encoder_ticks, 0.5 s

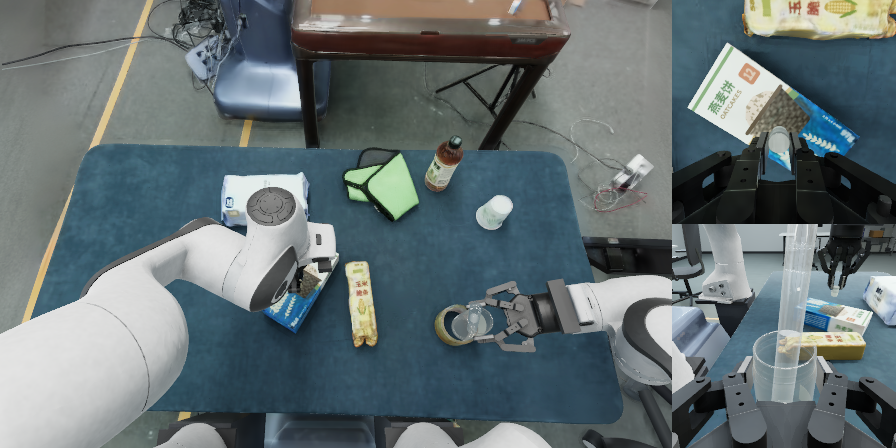R joints 44 -77 -101 -141 -21 95 -150, 270 -344 168, -9 93 -36, 100 9 -2, 52. L joints 0 -3 -30 -147 -5 144 15, 383 29 134, -3 -1 -100, -100 -7 3, 19. Camera 174 -60 918, 38 0 -92, 0 -100 0
2551,1172,897,440,1814,3129,341,52,2046,2018,1708,374,1996,3684,2216,19

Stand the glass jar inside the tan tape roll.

2572,1145,872,468,1798,3131,327,12,2048,2051,1709,357,2045,3743,2173,0
